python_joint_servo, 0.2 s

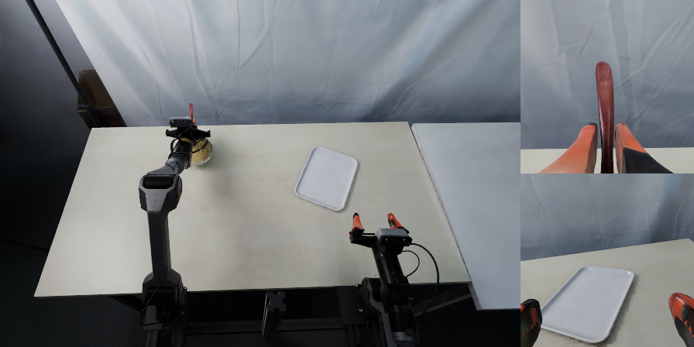R joints -1 1 -1 2 15 5, 183 -295 212, 99 -1 -15, -3 -100 -9, 100. L joints -2 137 -87 3 -31 -4, 641 291 122, 98 -2 -22, -2 -100 0, 10. Camera -182 48 1021, 54 -2 -84, -2 -100 1
right.servo_j([-0.022, 0.021, -0.025, 0.028, 0.260, 0.091])
right.gripper.move(0.100)
left.servo_j([-0.042, 2.383, -1.526, 0.057, -0.545, -0.069])
left.gripper.move(0.010)

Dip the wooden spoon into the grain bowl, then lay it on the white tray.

left.servo_j([-0.044, 2.414, -1.512, 0.074, -0.581, -0.071])
left.gripper.move(0.000)
